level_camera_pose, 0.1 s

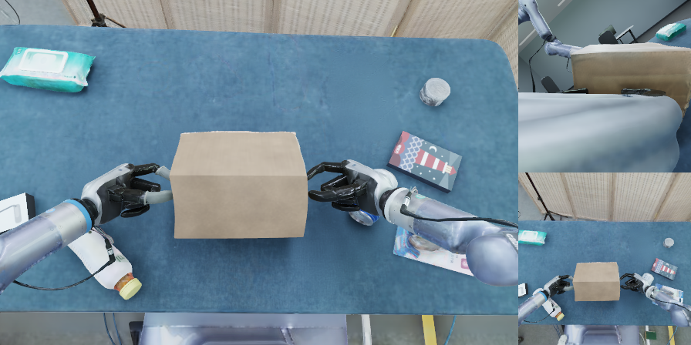R 115 600 225, -100 -3 1, -1 60 80, 41, tips -9 99 110, -24 136 132, -26 82 77, -42 82 68, -57 81 56. L -129 598 220, 98 -10 15, -6 61 79, 41, tips 7 94 117, 25 130 139, 34 77 102, 40 80 69, 56 80 59. Camera 758, 4 92 38, 100 -4 0
R529650306400497501499560580041t500500500i500500500m500500500r500500500l500500500 L468649305598490515494561579041t500500500i500500500m500500500r500500500l500500500

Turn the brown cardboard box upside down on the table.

R528649310401492506498570571039 L470648309598488518495570571039
